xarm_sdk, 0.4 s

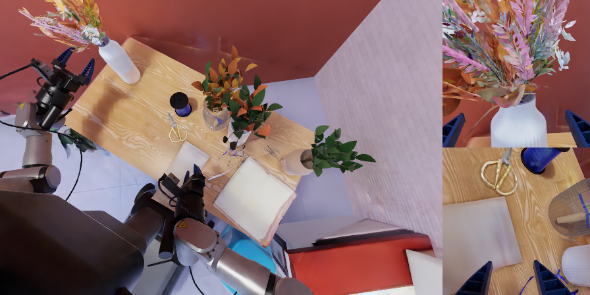R 280 -94 156, 56 45 -70, 83 -31 46, 40. L 456 490 257, 99 -5 12, -5 -100 0, 95. Camera 290 -219 850, 18 10 -98, 48 -88 0
right.set_servo_cartesian([280.0, -94.4, 156.2, 146.5, -33.1, 89.5])
right.set_gripper_position(334)
left.set_servo_cartesian([456.4, 489.9, 257.4, 0.1, -83.0, 176.9])
left.set_gripper_position(793)

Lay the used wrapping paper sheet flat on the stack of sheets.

right.set_servo_cartesian([264.2, -114.0, 148.2, 143.3, -31.9, 93.1])
right.set_gripper_position(340)
left.set_servo_cartesian([456.4, 490.0, 257.5, 0.2, -83.1, 176.8])
left.set_gripper_position(796)
